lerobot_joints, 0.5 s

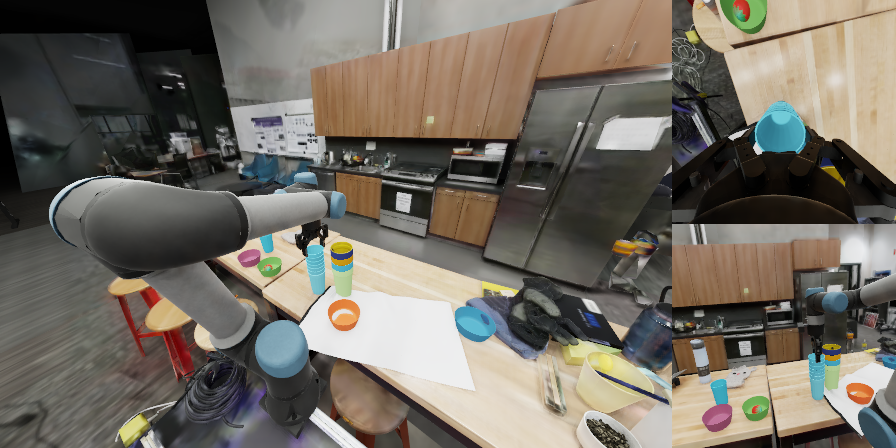R joints -175 -106 120 -105 -90 -67, 353 166 215, 0 0 -100, 95 -30 0, 72. Camera -202 -306 678, 75 49 -44, 52 -85 -5
{"j1.pos": -174.8, "j2.pos": -105.5, "j3.pos": 120.4, "j4.pos": -105.0, "j5.pos": -90.1, "j6.pos": -67.1, "grip.pos": 84}

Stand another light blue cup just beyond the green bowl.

{"j1.pos": -174.7, "j2.pos": -106.7, "j3.pos": 115.7, "j4.pos": -99.1, "j5.pos": -90.1, "j6.pos": -67.1, "grip.pos": 37}
